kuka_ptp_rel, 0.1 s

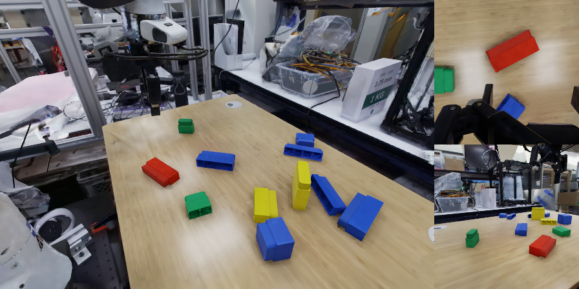R joints 7 -28 9 -148 16 119 19, 358 141 252, -7 15 -99, 23 97 13, 87. Camera 214 -398 474, 44 71 -55, 83 -55 -4

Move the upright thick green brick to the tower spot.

PTP_REL {A1 1.13, A2 5.11, A3 1.34, A4 2.87, A5 -0.93, A6 2.10, A7 -2.34}
